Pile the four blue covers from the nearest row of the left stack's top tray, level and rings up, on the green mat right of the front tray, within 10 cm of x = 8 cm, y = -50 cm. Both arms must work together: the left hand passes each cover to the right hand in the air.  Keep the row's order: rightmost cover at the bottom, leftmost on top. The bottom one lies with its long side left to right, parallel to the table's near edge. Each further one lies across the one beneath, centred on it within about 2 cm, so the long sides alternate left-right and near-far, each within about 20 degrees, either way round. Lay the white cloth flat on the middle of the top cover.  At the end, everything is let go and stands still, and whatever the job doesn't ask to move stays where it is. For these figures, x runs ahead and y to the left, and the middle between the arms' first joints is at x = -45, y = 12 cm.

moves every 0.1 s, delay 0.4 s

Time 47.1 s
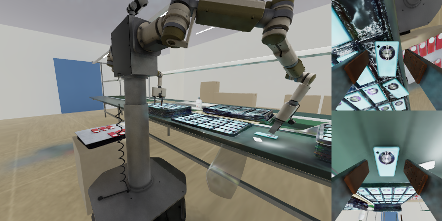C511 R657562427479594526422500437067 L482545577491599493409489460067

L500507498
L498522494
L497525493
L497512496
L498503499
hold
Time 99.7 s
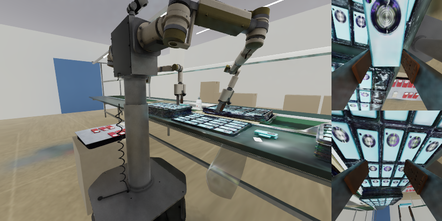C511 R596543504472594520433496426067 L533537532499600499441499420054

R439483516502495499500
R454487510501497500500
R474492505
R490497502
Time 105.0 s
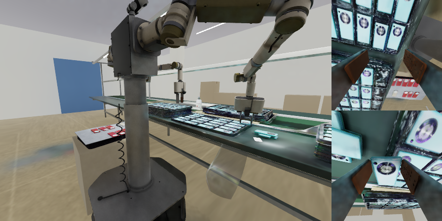C511 R638558446519595526422498562054 L533533532500600499441500419067

R503500490500503500490
hold
hold
hold
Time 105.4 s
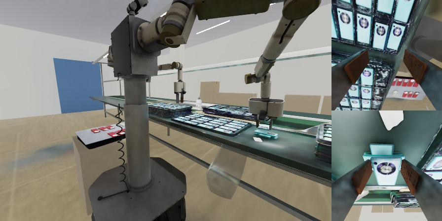C511 R647558428527594522437500578054 L533533532500600499441500419067

hold
R500506500
R500518500
R499521499
R498511499
R499503500
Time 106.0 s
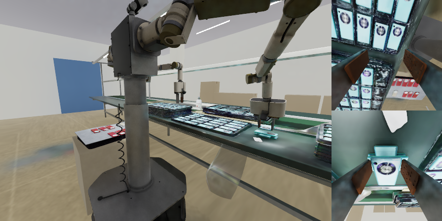C511 R647559428527594522437500578054 L533533532500600499441500419067

hold
hold
hold
R500500500500500500514
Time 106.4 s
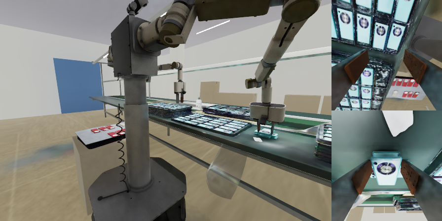C511 R647564427526594522437500578054 L533533532500600499441500419067

R500499500500500500513
R500493500
R500488500
R500486500
R501485500
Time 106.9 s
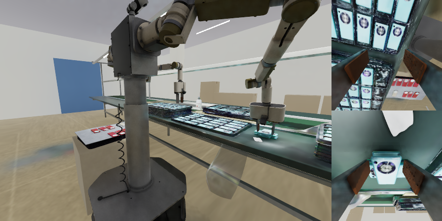C511 R647564427526594522437500578067 L533533532500600499441500419067

R501488500
R500494501
hold
hold
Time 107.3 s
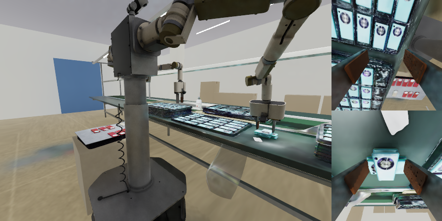C511 R646559428526594522437500578067 L533533532500600499441500419067

hold
R499501498498498500500
R495505494495494502500
R489508490491489505500
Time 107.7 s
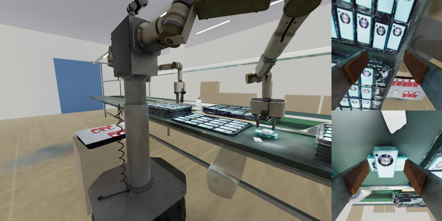C511 R646558428526594522437500578067 L533533532500600499441500419067

R483509487488485507500
R479508487489483508500
R477507487490481509500
R478505489491482510500
R483502493493486508500
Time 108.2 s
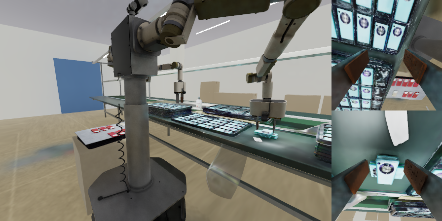C511 R641561423517598512425505566067 L533533532500600499441500419067

R489500497496491505500
R496500500499497502500
hold
hold
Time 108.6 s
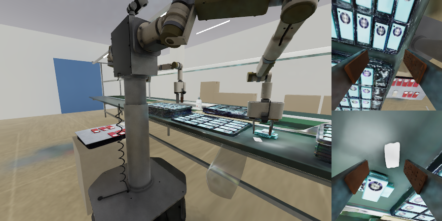C511 R632563418502600501410501544067 L533533532500600499441500419067

hold
hold
R499509500
R497525501
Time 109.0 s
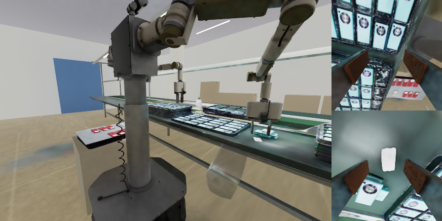C511 R631563417500600500409500542067 L533533532500600499441500419067

R495529500
R495516500
R498504500
hold
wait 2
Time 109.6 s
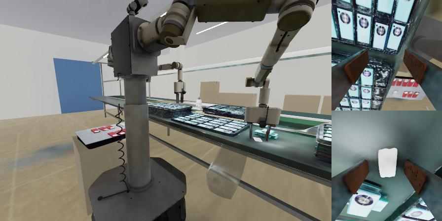C511 R630571418500600500409500541067 L533533532500600499441500419067

R500500499500499500460
R500500500500499500460
R500500500500500500479
R500500500500500500492
R500500500500500500493
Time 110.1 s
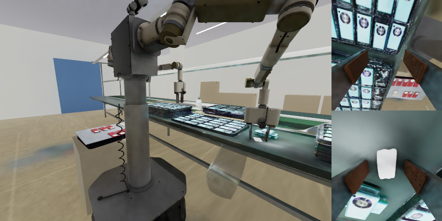C511 R630571418500600500409500541045 L533533532500600499441500419067

R500500500500500500493
hold
R500498500500500500504
R500496500
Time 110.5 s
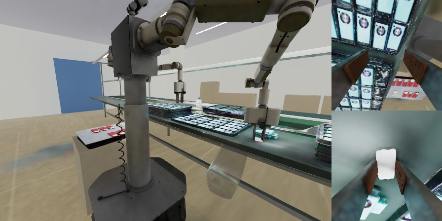C511 R630571418500600500409500541031 L533533532500600499441500419067

R500491500
R500487500
R501486500
R501486500
R500486500
R501486500
R501489500
R501496500
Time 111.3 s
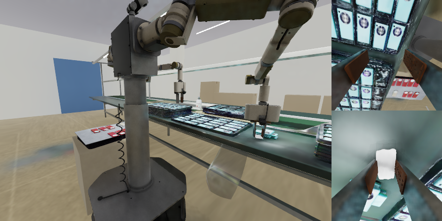C511 R630565418500600500409500541031 L533533532500600499441500419067

hold
hold
hold
R506500503500503500500
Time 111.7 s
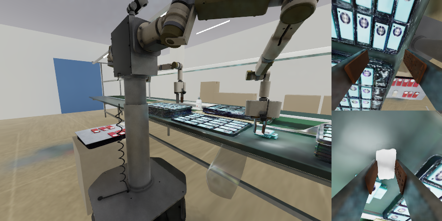C511 R630561418500600500409500541031 L533533532500600499441500419067

R521502511500510500500
R536502521500519499500
R544501529500524499500
R542498531500524500500
R533496528500520500500
R520497520501513500500
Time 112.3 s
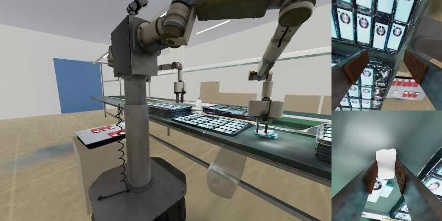C511 R639562422500600500417500556031 L533533532500600499441500419067

R507498509501505500500
R501500502
hold
hold
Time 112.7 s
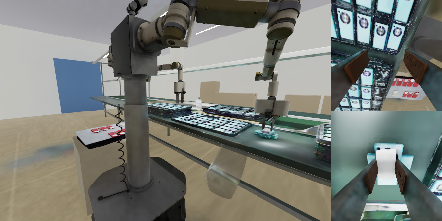C511 R653561432500600500437500578031 L533533532500600499441500419067

hold
R500503500
R500510500
R500512500
R499506500
hold
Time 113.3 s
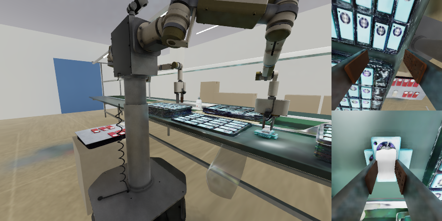C511 R653561433500600500438500578031 L533533532500600499441500419067

hold
hold
hold
R500500500500500500525
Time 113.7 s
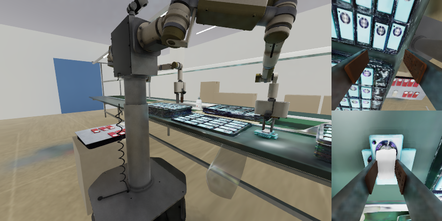C511 R653564433500600500438500578031 L533533532500600499441500419067

R500499500500500500525
R500493500500500500509
R500488500
R500486500
R501485500
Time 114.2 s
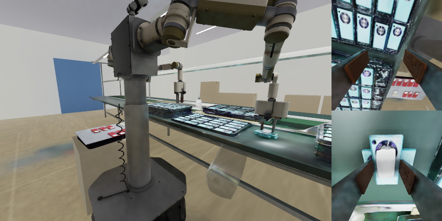C511 R653564433500600500438500578056 L533533532500600499441500419067

R501491500
R501491500
R500488500
R500486500
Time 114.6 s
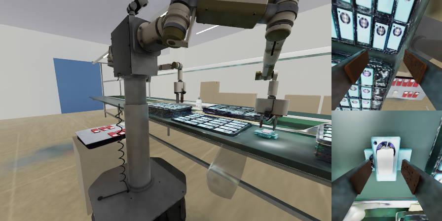C511 R653559433500600500438500578056 L533533532500600499441500419067

R500486500
R501491500
R501496500
hold
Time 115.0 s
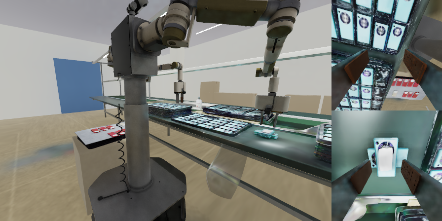C511 R653554433500600500438500578056 L533533532500600499441500419067

hold
hold
hold
hold
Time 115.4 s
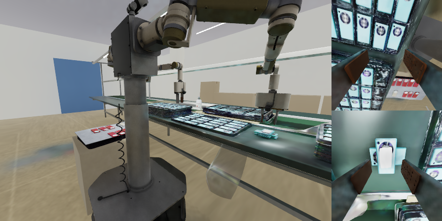C511 R653552433500600500438500578056 L533533532500600499441500419067

hold
hold
hold
hold
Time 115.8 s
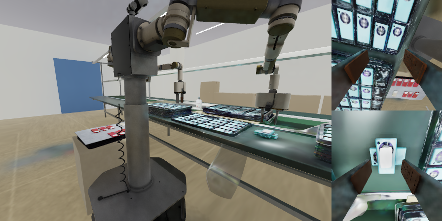C511 R653552433500600500438500578056 L533533532500600499441500419067

hold
hold
hold
hold
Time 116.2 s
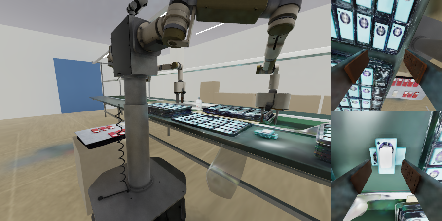C511 R653552433500600500438500578056 L533533532500600499441500419067

done
